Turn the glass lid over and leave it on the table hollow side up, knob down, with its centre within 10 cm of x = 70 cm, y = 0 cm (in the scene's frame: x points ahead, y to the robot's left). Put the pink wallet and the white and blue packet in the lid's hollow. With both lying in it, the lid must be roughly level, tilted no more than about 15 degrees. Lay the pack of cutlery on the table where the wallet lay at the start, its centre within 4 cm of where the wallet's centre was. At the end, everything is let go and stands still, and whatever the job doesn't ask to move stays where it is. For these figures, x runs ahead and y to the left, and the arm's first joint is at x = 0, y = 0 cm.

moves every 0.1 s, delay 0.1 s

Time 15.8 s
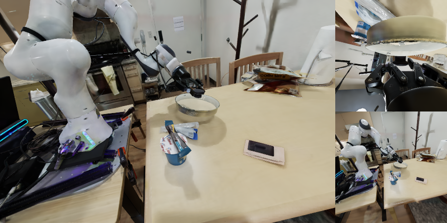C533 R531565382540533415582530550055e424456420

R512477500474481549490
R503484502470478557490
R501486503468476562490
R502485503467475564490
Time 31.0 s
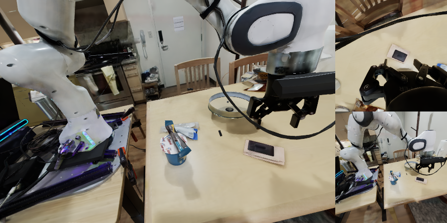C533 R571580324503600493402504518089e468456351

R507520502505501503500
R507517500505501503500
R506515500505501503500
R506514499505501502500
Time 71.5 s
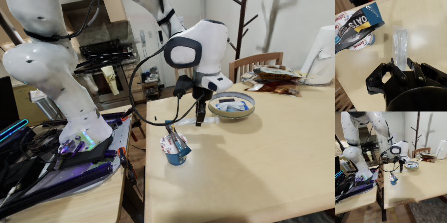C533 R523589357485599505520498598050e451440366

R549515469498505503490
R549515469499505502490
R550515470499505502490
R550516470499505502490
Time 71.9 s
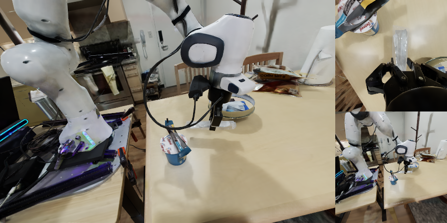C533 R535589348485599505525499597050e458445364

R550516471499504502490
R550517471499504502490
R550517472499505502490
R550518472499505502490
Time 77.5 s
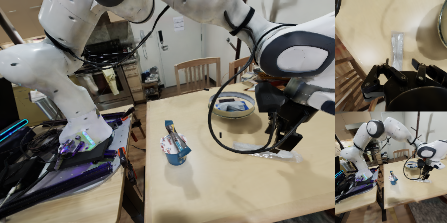C533 R573590325484598508540499592080e479475353

R495457497
R495478497
R495496496
R496505495
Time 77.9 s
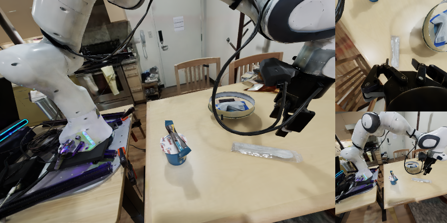C533 R572578326484598509540498592080e476468353

R499506496
R503503497
R505501497
R506501498
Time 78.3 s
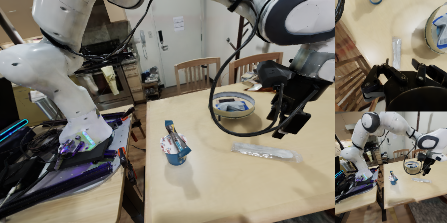C533 R570579325482598507540500592080e476467354

R506501498
R505501498
R504501499
R503501499
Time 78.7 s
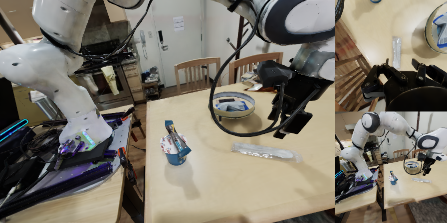C533 R571579325483598507540500592080e476467354

R503501499
R502501500
R502501500
hold
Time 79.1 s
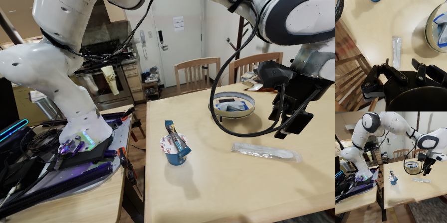C533 R571579325483598507539500592080e476468354

hold
hold
hold
hold
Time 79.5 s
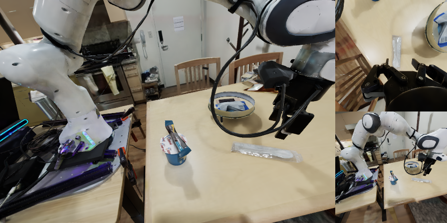C533 R572579325484598506539501592080e476468354

hold
hold
hold
hold
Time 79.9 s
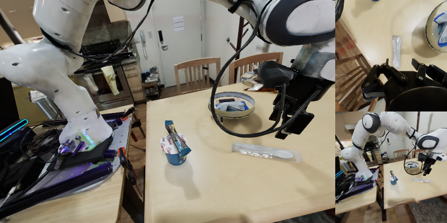C533 R572579325484598506539501592080e476468354

hold
hold
hold
hold
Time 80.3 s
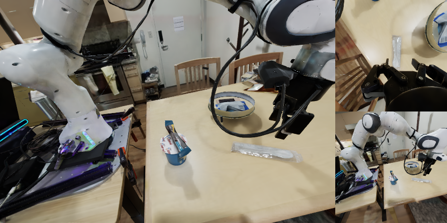C533 R572579325484598506539501592080e476468354

hold
hold
hold
hold
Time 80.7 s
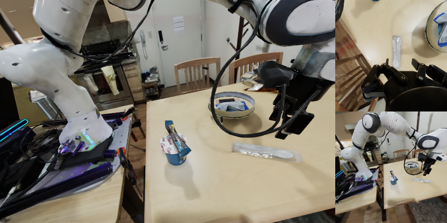C533 R572579325484598506539501592080e476468354

done
